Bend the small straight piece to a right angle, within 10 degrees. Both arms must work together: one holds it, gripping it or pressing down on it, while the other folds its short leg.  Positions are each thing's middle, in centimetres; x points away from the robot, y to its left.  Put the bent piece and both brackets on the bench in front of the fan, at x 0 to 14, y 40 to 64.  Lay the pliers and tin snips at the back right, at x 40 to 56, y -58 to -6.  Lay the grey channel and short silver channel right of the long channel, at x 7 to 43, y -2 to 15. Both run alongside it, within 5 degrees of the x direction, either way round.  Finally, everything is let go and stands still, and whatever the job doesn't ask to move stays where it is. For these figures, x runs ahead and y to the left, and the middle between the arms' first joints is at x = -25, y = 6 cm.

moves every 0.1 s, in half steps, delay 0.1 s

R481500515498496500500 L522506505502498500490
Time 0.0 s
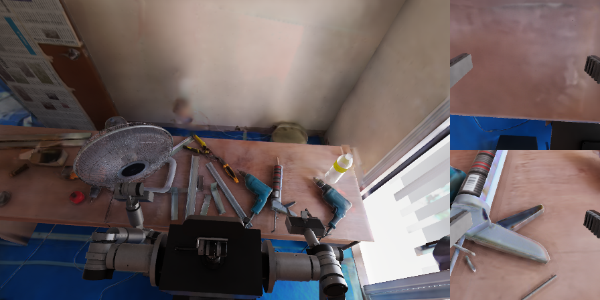C556 R599796360504561579600503493092e606778236 L399800370500597524600500498093e412785322

R457500530494492498500 L545510510502496500490
R427498556492486496500 L577520516504492500473
R403496573490480496500 L603526523506490500477
R392492583488478497500 L611528521506490500465e585498446
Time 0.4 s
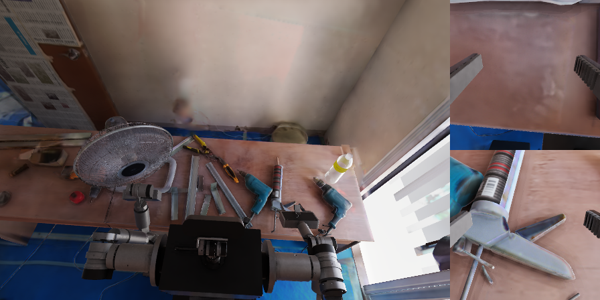C556 R589797369499565576600501500092e603787254 L411802373499596527600500502071e419786318

R388492588488476497500 L609528521506490500475e579494446
R386492588488476497500 L583520516504492500476
R386494586488478497500 L555514511504494500486
R386492586488476497500 L524506505502496500492
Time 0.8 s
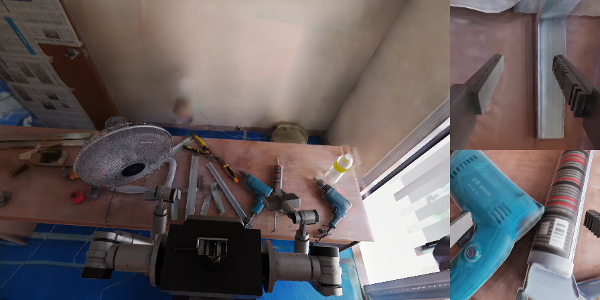C556 R564797389489573567598499518092e590791293 L431808378497595531600500509036e432785309

R386492584488476497500 L508502500
R386500584488476497495
R386506582488476497495
R388516580488476497487 Le488504505
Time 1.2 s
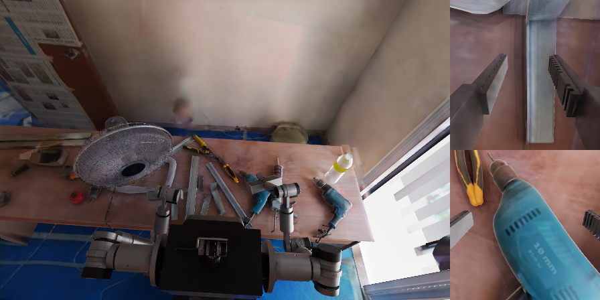C556 R545798405481579558594499533090e580784314 L432808378497595531600500508034e433785308

R388526580488476495488 Le488504505
R394532575490478494481
R399534569490480496485
R424526550492484498487
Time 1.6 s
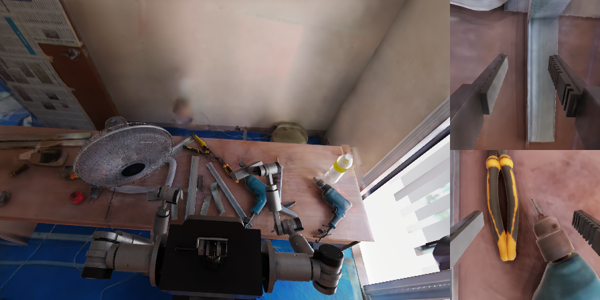C556 R521806424475585545587500549068e570771331 L432808377497595531600500509034e432786308

R446516533494488498492
R471508515498494498500
R486500503
R492500496
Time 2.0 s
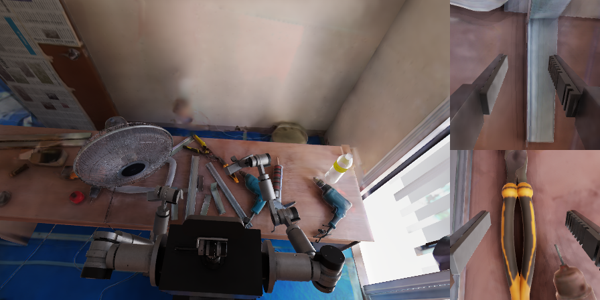C556 R515807429473586543585500553062e566764337 L432808378497595531600500509034e432786308

R494500496
R494500496
R496500496
hold
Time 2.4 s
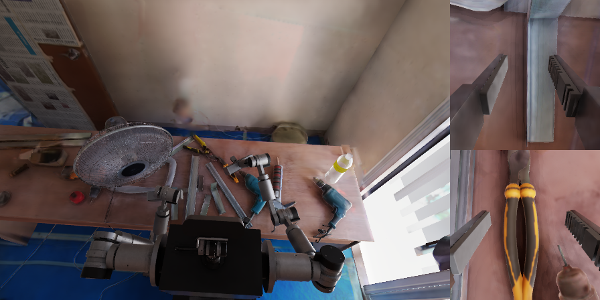C556 R514807428473586542585500553062e565764337 L432808378497595531600500509034e432786308

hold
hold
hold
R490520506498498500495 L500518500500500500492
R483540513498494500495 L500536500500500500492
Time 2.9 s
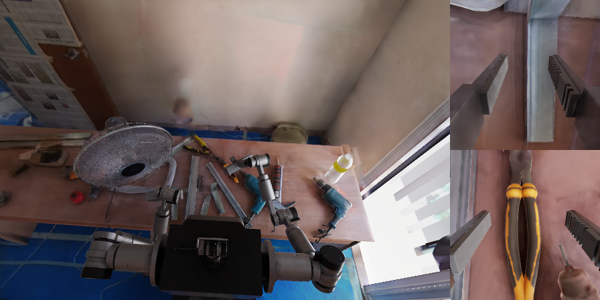C556 R514808428473587542585500553061e565764337 L432809378497595531600500509032e432786307

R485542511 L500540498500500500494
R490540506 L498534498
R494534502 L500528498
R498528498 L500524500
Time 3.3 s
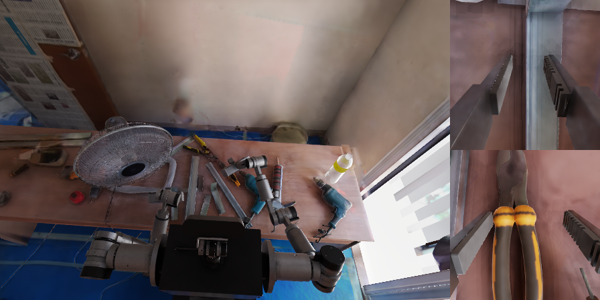C556 R511816430472587541583501556058e564763337 L432815378497595532600500509026e430788303

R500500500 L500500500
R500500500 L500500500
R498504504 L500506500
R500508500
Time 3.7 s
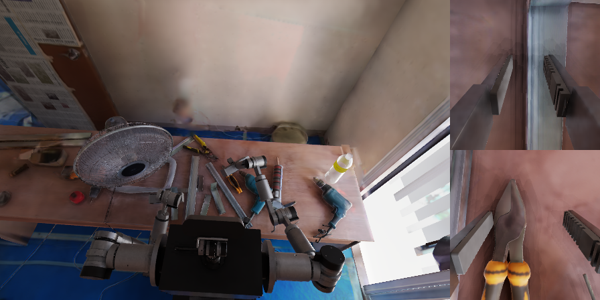C556 R510818430472587541583501556058e564763337 L432817378497595532600500509026e429788301

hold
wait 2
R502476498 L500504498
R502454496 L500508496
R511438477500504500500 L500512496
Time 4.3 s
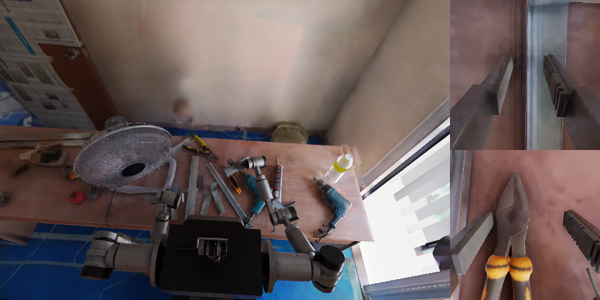C556 R511815429472587541583501556058e564764336 L432818378497595531600500509026e429788301

R520432457500506500500 L500512498
R530464426502510500500 L500508500500498500475
R537500402502514500500 L500502500500498500475
R530516416498510500500 L500500500500500500485
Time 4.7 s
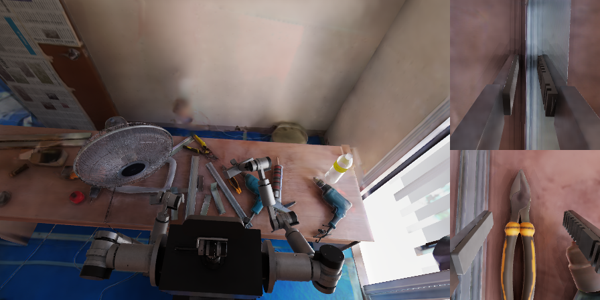C556 R515804418474586544586500551058e565769332 L432820378497595531600500510009e428789299

R521510445500506500500
R511504475
R504504492
hold
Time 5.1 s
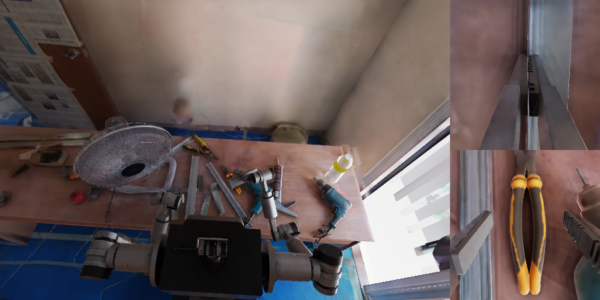C556 R519806408476586544588501547058e567777323 L432820378497595531600500510002e428789299

hold
R495512512 L496486500
R487526523 L490470500
R485536523 L484470503
R485538523498500500500 L480476503
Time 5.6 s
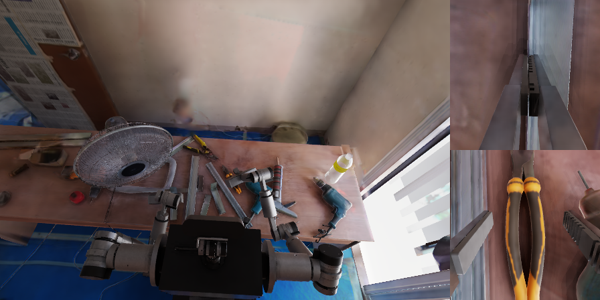C556 R518810411476586544588500547058e567776324 L431817377497595531600500509001e428788301

R491534514 L488488501
R496528506 L496496500
R500524500
R500520498
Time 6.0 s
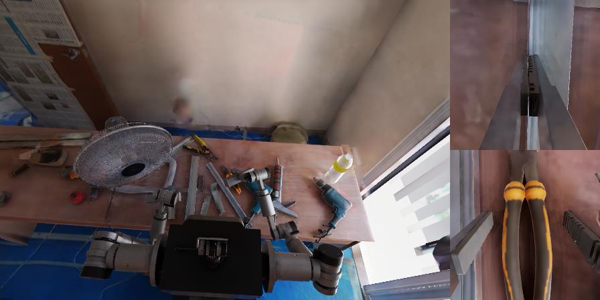C556 R516816414476587544588501547058e566776324 L429814377497595531600500510001e428788303

R498516500
R500514500
R500508500500500500460
R500504500500500500460
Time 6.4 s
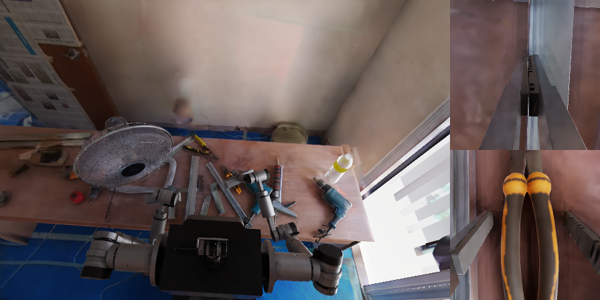C556 R516819414476587544588501547048e566777323 L429814377497595531600500510001e428788303

R500500500500500500460
R500500500500498500462
R500500500500498500462
R502500500500500500463
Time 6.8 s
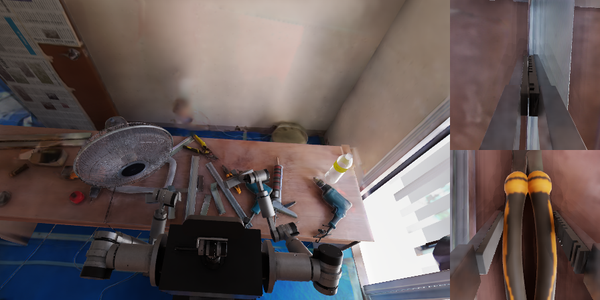C556 R516819414476587544588501547039e566777323 L429814377497595531600500510001e428788303

hold
R500478500 L478500491500496500500
R500454500 L457500482500494500500
R506436502 L423500472500490500500
R512426507 L396502467498488500500
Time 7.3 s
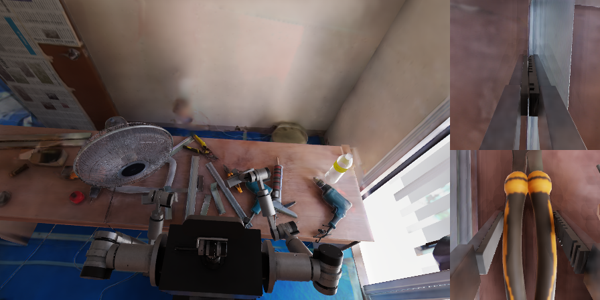C556 R517812413477587543588500547039e566775325 L420814374496595532599499514001e424789302

R520438509 L384504472498490500500
R525452511 L381506478500492500500
R512474505 L379506484500492500500
R504492504 L381506486500494502499
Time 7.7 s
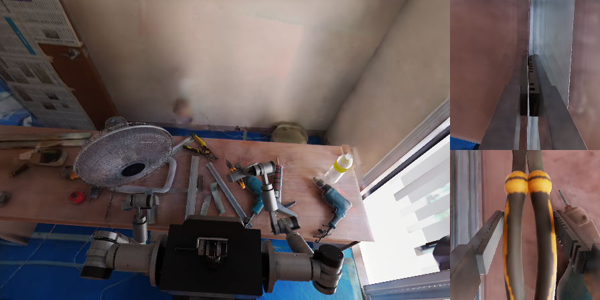C556 R521803415476587543588501547039e567772329 L398815369494595529598500520002e414791301

L395508489500496502499
L407510491500496500499e460500498
L448518495e490500490
L486524501
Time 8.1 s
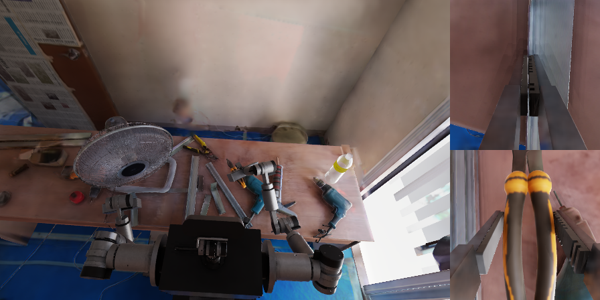C556 R521803415477587543588501547039e567772330 L377817367493595530597500523002e403792300

L500516502500500500515
L500506498500500500515
L500502498500500500510
L500500500
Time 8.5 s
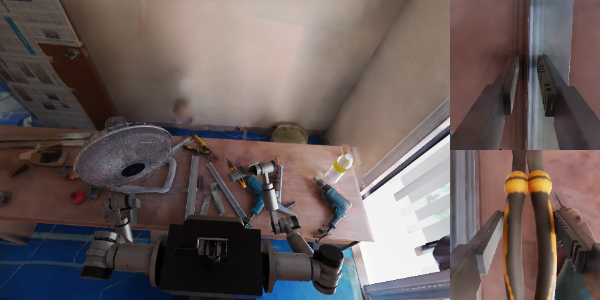C556 R521803415476587543588501547039e567771330 L376819367492595530597500523016e404792299

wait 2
R507494520 L512478497
R512486541 L524454495
R527480571500504500490 L568462501498506498500
R543480592500508500490 L610480503494512498500
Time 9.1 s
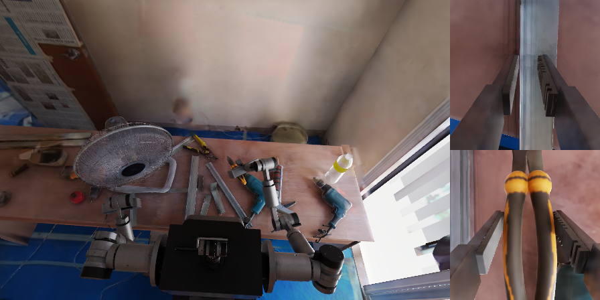C556 R523801421476587543588501547039e568768334 L381815366493595529598501522016e406792301

R557486601502516500490 L630488504492514498500
R565494599502522500490 L632490506492512498500e587484514
R578504588500526500490 L633488510496510498500e592482504
R588508580500530500490 L633486512502508500500
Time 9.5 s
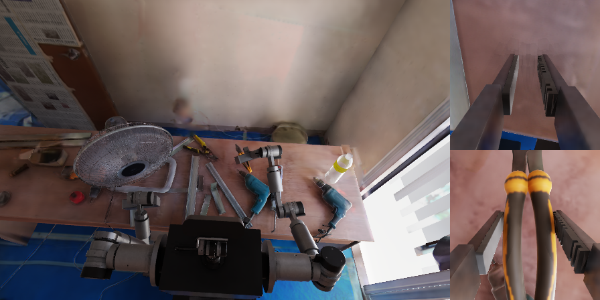C556 R535800441482587546593501536039e572757344 L407812367496597525599500513016e420789305

R599520559500532498490 L631482520510502502500
R606522545502530498490 L629478526516498501500
R612530531500530500490 L620476544524500501500
R613532524500530500490 L611476561528502503500
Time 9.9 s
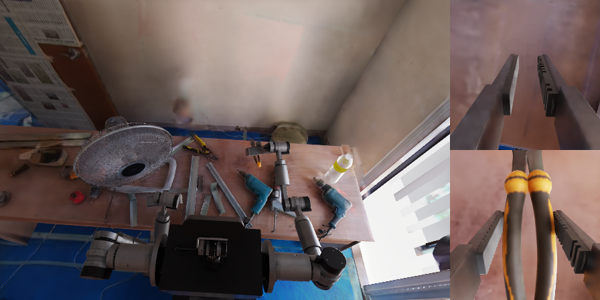C556 R556804453493587549599500514039e578752348 L435808373496594534599500512016e434786302

R601536521500526500490e522500501 L592478586532506502493e494502508
R589540518500524500490e516496503 L577478604536510502493e477506527
R549546510500514500490 L568480615536512504494
R516548503 L564482617534510502500
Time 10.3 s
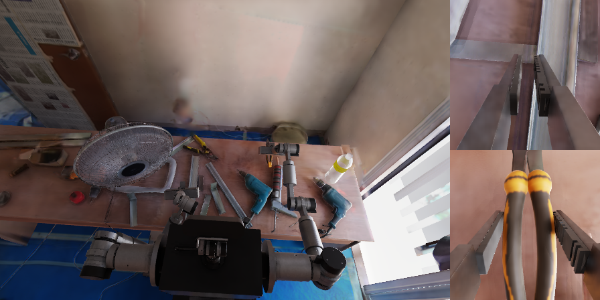C556 R576812457502587549600500495039e583752349 L454803392497583555600499507009e435786303

R500538500 L548488624530512501493
R500532498 L534492628528514501495
R500516500500500500520 L519498633522516499500
R500506500500500500520 L509502634518516499500
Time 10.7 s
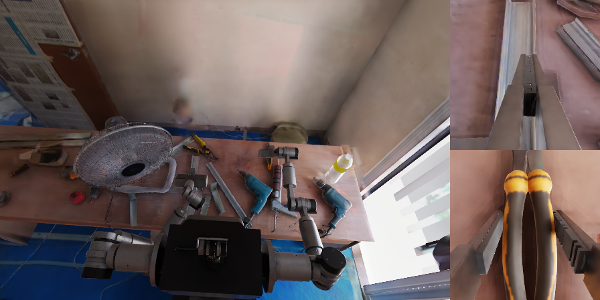C556 R577819457503587550600500494040e583752349 L464802418503569572600499497000e430785312

R500502500500500500517 L503502634516516499500
L501504634516516499500
L500502630516516499500
L500502624514516499500
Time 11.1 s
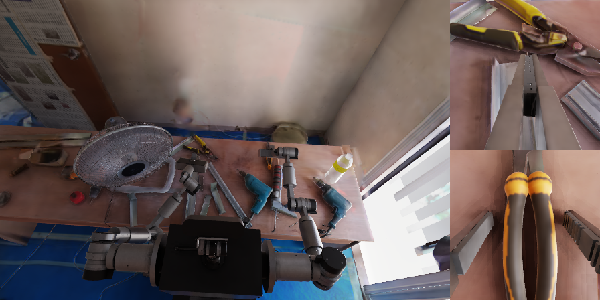C556 R577819458503587550600500494058e583752349 L465803446513560579599499484000e422781327

L498500592510512498500
L497496562508506498500
L499498530
L500496510
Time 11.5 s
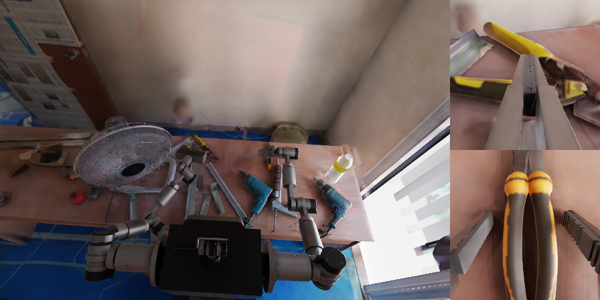C556 R577819458503587550600500494058e583752349 L465804463520555581597500477000e418775338

hold
hold
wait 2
L493514518500502500500
L488528537
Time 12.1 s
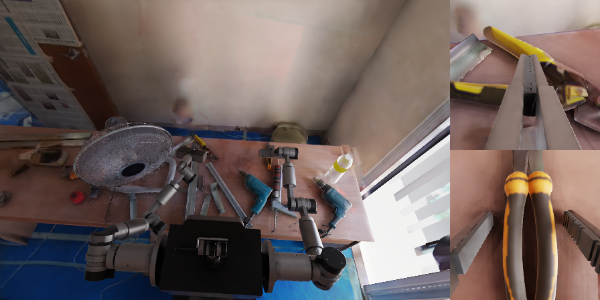C556 R577819458503587550600500494058e583752349 L465804464520554582597500476000e418774339

L484536547
L486538549
L492534532500502502500
L497530516502504502500
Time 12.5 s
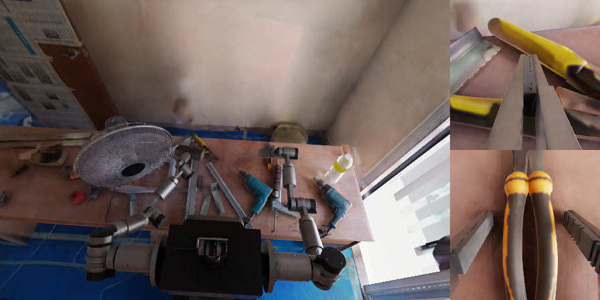C556 R577819458503587550600500494058e583752349 L461814474520555581597500476000e417768345

L504528508
L506528502
L516514495
L525504487
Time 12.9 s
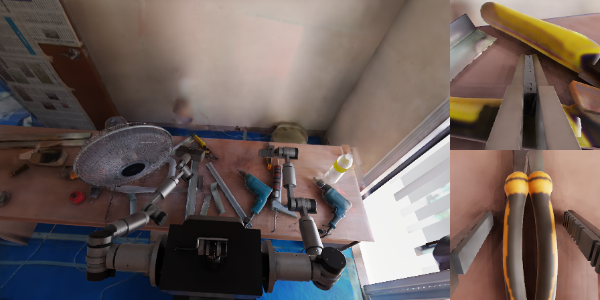C556 R577819458503587550600500494058e583752349 L462818475521554581597501475000e419767346

L531500482500504500500
L533502482
L537502484500508500500
L539500484500510500500
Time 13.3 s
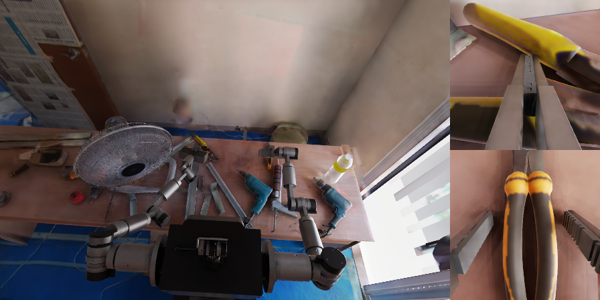C556 R577819458503587550600500494058e583752349 L468818472522554581596501473000e421767344

L537500484498510500500
L539500484498510500500
L529490489500508500500
L520480491500506500500
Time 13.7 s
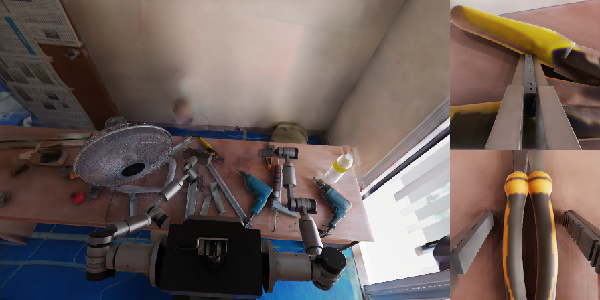C556 R577819458503587550600500494058e583752349 L477817469529555579594501465000e421768344

L505458486498500500500
L495438478
L496432450492490502500
L498432424488484505500
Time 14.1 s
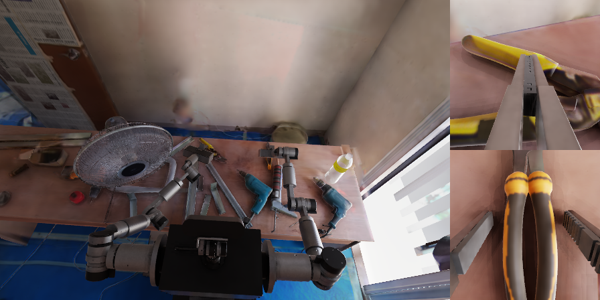C556 R577819458503587550600500494058e583752349 L477807464528556578594500466000e421770342

L503446434490488502500
L502464454492490502500e531508478
L501482478496494502500e523502487
L504496494
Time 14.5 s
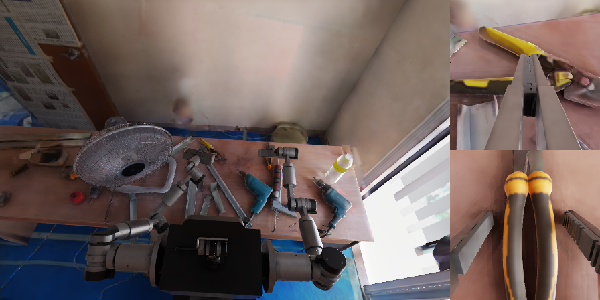C556 R577819458503587550600500494058e583752349 L478797453520561576597501474000e425773338

hold
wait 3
R500476498 L503500478492494498514
R500452494 L506498456484488497507
R479432489504496502500 L516496423472480495505
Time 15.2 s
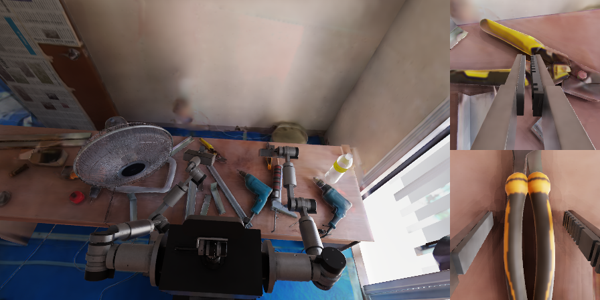C556 R577816457503587550600500494058e583753348 L478797449517565574598499478007e429772336

R457426482506490504500 L521496401464474496500
R415452472510480506500 L525496391460472494509
R382478466514472509500 L523496387458470494507
R368492460515470511500 L522494385458470494510e548460504
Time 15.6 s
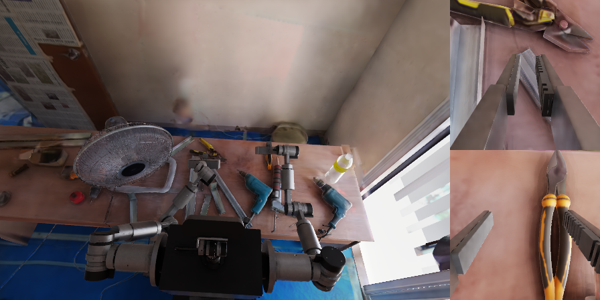C556 R564803454494583556600504505058e579758344 L482798428507582556600492498014e442767333

R370488462517470511500 L524492387458470494507e536460508
R423494478508482506500e469524471 L513496437478484499510e514478509
R480500493e484506491 L507496484496498500507e493496512
Re496502498 Le483502515
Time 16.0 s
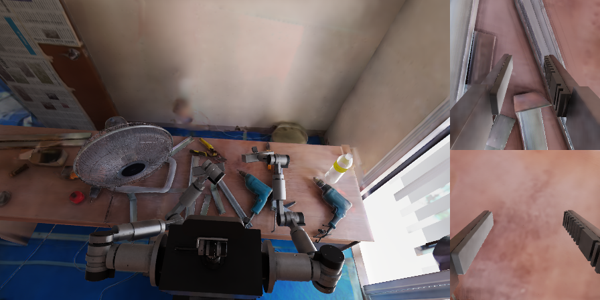C556 R543802447480578559597508522058e572767336 L486797410502593538598491516027e449761334

R443498489510486506500 L508498452482486497500
R443498491510486506500e487516481 L508498454482486497500e508484508
R478502493e494504494 L507496484494498498500e489494517
R445498491508486504500 L506500452482486499500
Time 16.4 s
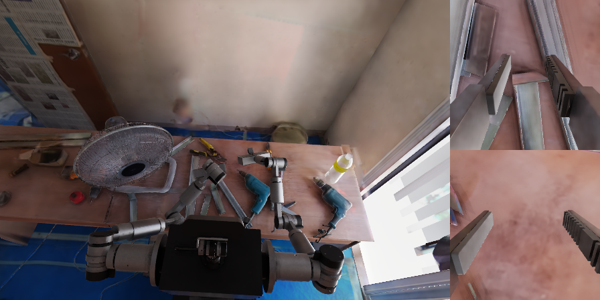C556 R536802446474575561595509528058e570769333 L487797404502595530597491523029e449759335

R387504491519466511506 L520522415474480497500
R420506494512476509506e489510487 L519520447486492499500e500504498
R424510500512476509500 L518534449488492499500e488514499
R392514509521464511505 L514542457492494500500
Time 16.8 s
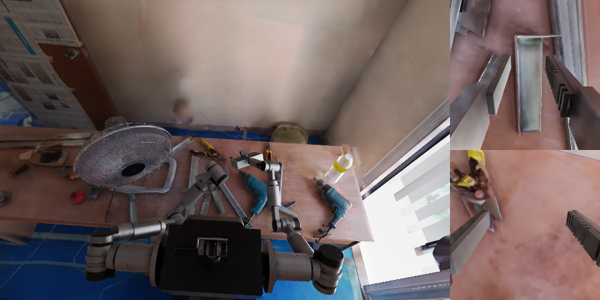C556 R520802445460567563589510545063e568770331 L490800392501598518594493533029e450760334

R383520514523460515505 L514544467
R412516510515470511500 L507524488
R442508509510482510500 L502508496e479504517
R472502505506490506500 Le479502519
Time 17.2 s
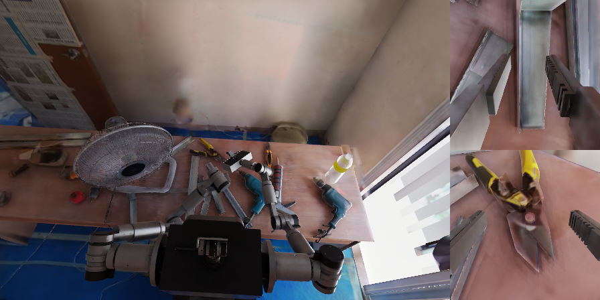C556 R499806448439553558573508568068e566768333 L492807386500599515594495535029e449763332

R494500500
hold
hold
hold
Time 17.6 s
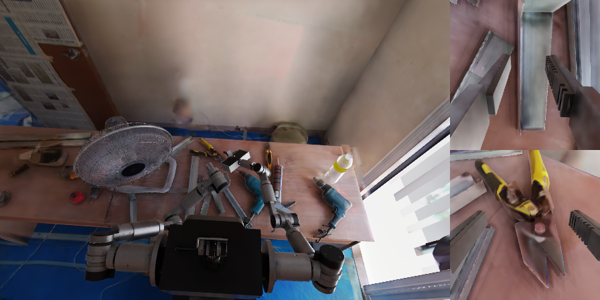C556 R498806448438553558572509569068e566766335 L491807387500599515594495535029e446763334

hold
R493518512506496494500 L498520492500500498500
R485536527509492488500 L497540484500500496500
R485536525508494492500 L497544486500500498495
R487530519506498496500 L498540492500500498495e474520501
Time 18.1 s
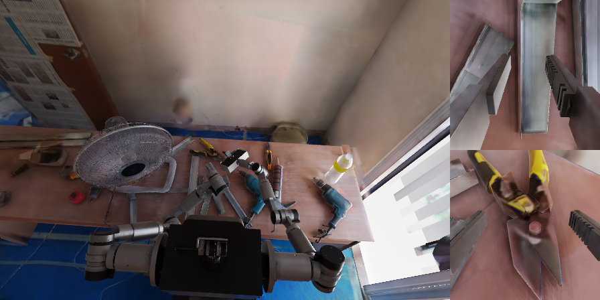C556 R496811451438554558569502572068e566762338 L492811385502599515594493534028e445766333

R491530512 L498532496e474514507
R494524508 L496528500
R498516504 L498522500
R498514500 L500518500
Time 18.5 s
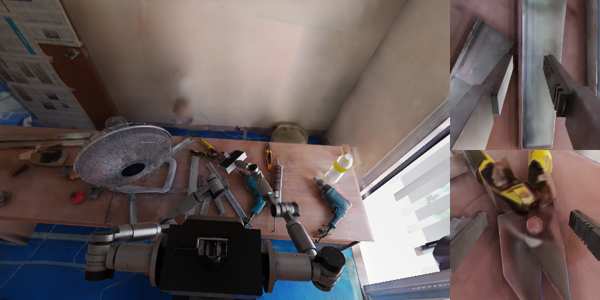C556 R495817453439553558569500572068e565755343 L491817385503599516594492534025e441769332

R500508500500500500464 L500510500500500500475
R500502502500500500464e502484510 L500502500500500500475
R500500502500500500474e502488508 L500500500500500500485e491496512
R498498500498500502485 Le491496512
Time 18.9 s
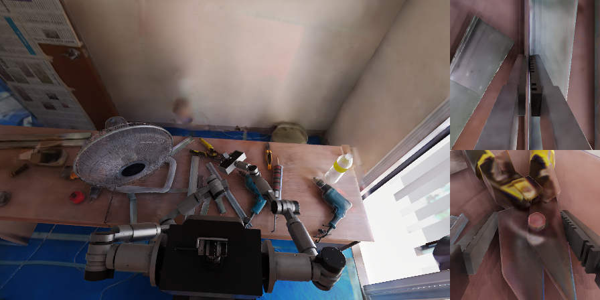C556 R494818453439553558569500573049e565752345 L491819385503599516594492534003e440770332

R500500500500500500485
R500500502500500500485
hold
Re498506496
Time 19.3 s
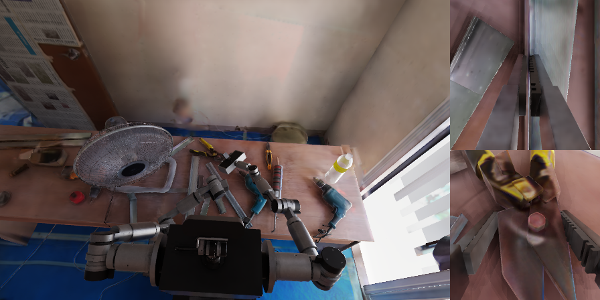C556 R494818453438553558569500573049e565751346 L491819385503599516594492534003e439769333

Re498512494
hold
hold
R498494500
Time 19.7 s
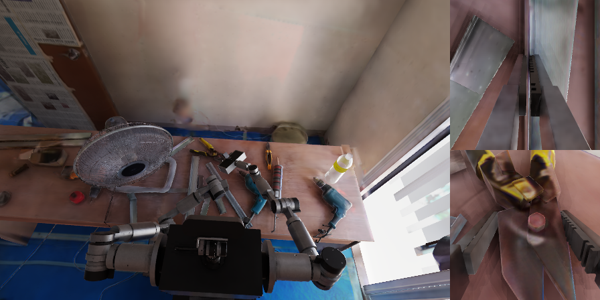C556 R494818453438553558569500573049e565751345 L491819385503599516594492534003e439769333

R504486498e503536480 L498478500
R508478498 L498456500
R512484493 L488450501
R514488491 L478450501
